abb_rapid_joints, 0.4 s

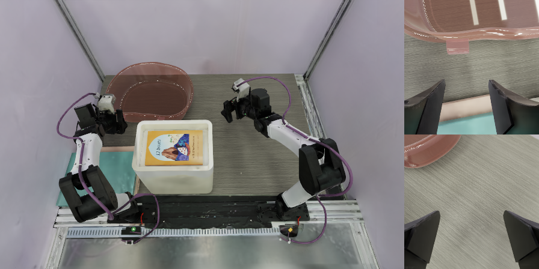R joints 19 89 56 9 -17 -7, 418 -111 164, 72 57 -39, 62 -79 0, 89. L joints 22 76 52 -18 26 19, 353 378 146, 78 -16 -60, -17 -98 4, 55. Camera -172 7 948, 50 1 -87, -1 -100 -2
T_ROB_R: MoveAbsJ [19.3,89.4,56.1,8.8,-16.9,-7.5], vmax, fine, tool0;
T_ROB_R: g_MoveTo 88.9;
T_ROB_L: MoveAbsJ [22.1,75.8,52.0,-18.0,26.0,18.7], vmax, fine, tool0;
T_ROB_L: g_MoveTo 55.0;

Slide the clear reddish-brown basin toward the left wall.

T_ROB_R: g_MoveTo 89.0;
T_ROB_L: MoveAbsJ [18.5,82.8,53.8,-9.0,19.6,14.3], vmax, fine, tool0;
T_ROB_L: g_MoveTo 53.7;
